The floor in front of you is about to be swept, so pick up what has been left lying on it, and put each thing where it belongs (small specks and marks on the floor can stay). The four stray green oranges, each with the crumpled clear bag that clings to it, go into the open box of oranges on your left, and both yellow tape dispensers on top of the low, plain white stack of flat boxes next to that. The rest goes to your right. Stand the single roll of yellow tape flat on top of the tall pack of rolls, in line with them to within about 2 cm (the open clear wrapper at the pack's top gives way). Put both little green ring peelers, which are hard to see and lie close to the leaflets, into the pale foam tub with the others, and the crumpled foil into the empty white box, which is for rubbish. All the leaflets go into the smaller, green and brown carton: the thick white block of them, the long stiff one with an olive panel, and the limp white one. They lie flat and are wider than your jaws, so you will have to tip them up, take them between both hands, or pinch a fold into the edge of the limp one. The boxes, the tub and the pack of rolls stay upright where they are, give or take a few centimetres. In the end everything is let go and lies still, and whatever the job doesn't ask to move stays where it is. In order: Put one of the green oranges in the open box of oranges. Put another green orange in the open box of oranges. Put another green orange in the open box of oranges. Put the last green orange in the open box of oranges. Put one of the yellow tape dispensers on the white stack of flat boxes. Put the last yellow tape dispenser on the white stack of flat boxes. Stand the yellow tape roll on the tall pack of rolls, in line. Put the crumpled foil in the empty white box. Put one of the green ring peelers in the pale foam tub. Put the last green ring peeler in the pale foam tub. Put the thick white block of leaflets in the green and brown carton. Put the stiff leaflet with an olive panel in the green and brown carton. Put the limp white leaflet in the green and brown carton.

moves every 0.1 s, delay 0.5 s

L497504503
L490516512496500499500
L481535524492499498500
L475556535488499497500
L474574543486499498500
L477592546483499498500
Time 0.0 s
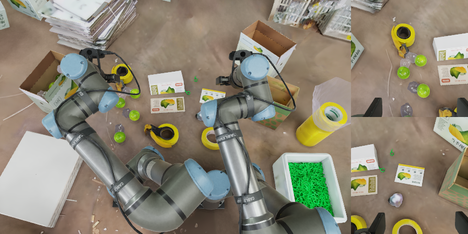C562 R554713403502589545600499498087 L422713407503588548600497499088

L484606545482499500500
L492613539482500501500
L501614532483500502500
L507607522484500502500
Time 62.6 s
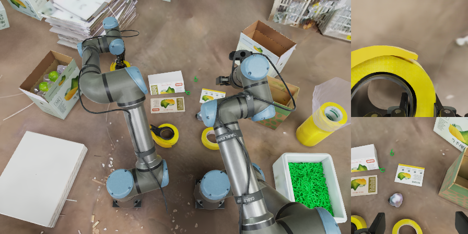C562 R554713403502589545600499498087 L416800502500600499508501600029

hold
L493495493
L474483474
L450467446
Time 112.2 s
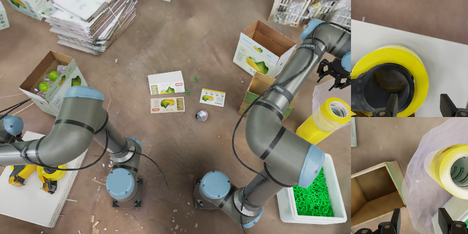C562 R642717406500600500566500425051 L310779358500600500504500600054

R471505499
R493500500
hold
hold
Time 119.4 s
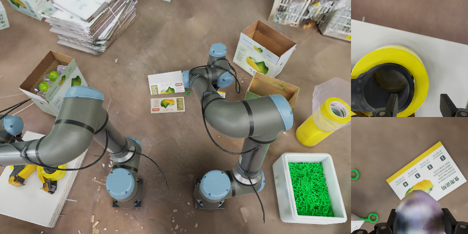C562 R546786455502600504567502426058 L310779358500600500504500600054

R564454542502506498490
R565455535501505498490
R565457528501505498490
R564460521501505498490
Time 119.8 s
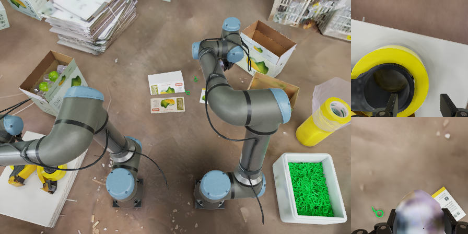C562 R565769478504600507562503422058 L310779358500600500504500600054

R562464514501505498490
R558467508501504498490
R554471504501504498490
R548476500501503498490
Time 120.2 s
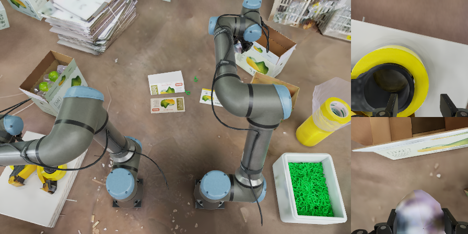C562 R588751492508599508557503418058 L310779358500600500504500600054

R541480497501503499490
R532485496
R524489496500502499490
R514495498
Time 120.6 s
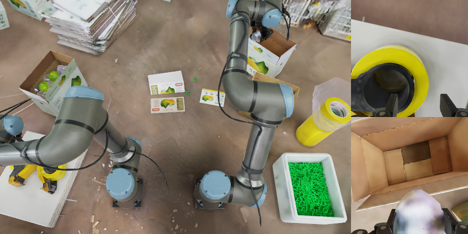C562 R609738495510599510552503415058 L310779358500600500504500600054

R507499499
R502501500
hold
hold
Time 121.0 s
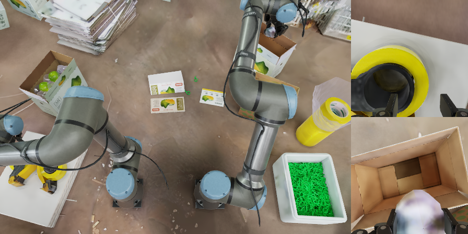C562 R622732494512599510550503413058 L310779358500600500504500600054

hold
hold
hold
hold
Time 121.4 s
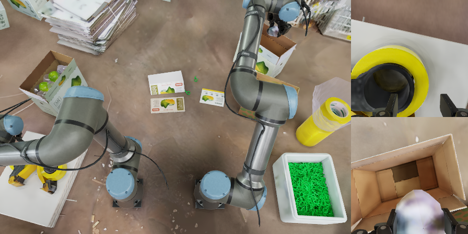C562 R623731494513599510549503413058 L310779358500600500504500600054

hold
R502511504500499500490
R505539513500494500490
R509576523499489499490
R510604525498484499490
R509612519498484498490
R506601510498485499490
R503569504499490499490
R502533501499495500490
R500509500
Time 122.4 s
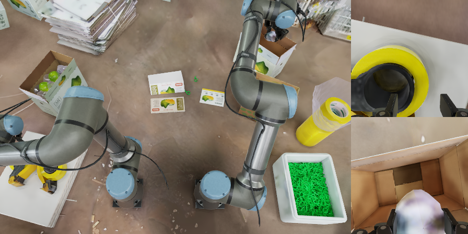C562 R626753500512599511559501419058 L310779358500600500504500600054

hold
hold
hold
R499505499
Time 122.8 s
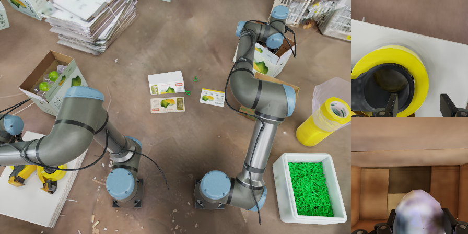C562 R628781503512599511570499428058 L310779358500600500504500600054

R499510499
R498515498499500501490
R498514499498500502490
R498516498498500502490
R500515498498500502490
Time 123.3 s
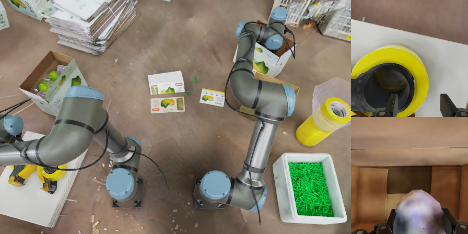C562 R628782503512599510570499428058 L310779358500600500504500600054

R500516498
R499516498498500502490
R499516498
R499516498498500502490
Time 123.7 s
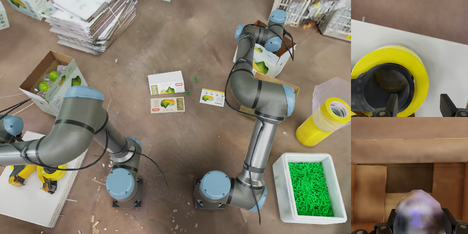C562 R627787502510599509570499428058 L310779358500600500504500600054

R499515498
R499516498498500502490
R499515498
R499516498498500502490
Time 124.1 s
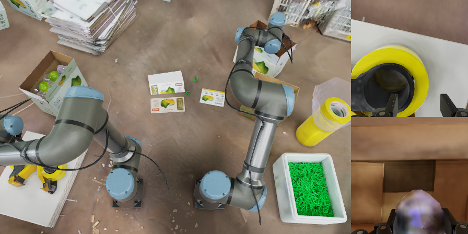C562 R626793502508599507570499428058 L310779358500600500504500600054

R499515498
R499516498498500502490
R499515498
R499516498498500502490
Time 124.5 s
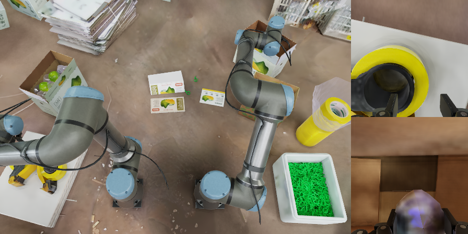C562 R626798501506600505570499428058 L310779358500600500504500600054

R499515498
R500514498498500501490
R500508499499500501514
R500504500499500501512
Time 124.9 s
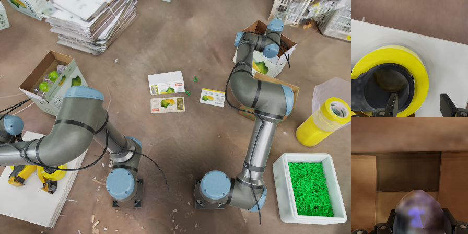C562 R625804500504600503570499428058 L310779358500600500504500600054

R500500500500500500512
R501501499500500500508
R501500499
R500498501
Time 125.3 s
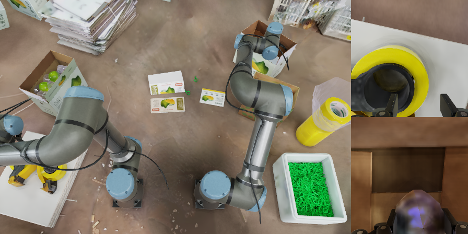C562 R625808500503600501570499428058 L310779358500600500504500600054

hold
hold
hold
hold
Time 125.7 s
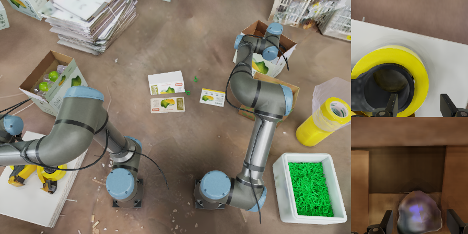C562 R625809500502600501570499428070 L310779358500600500504500600054

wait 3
R500495500501500499500
R501489501
R501485501501500498500
R500484503501500498500
R500484502
R500484503502500499500
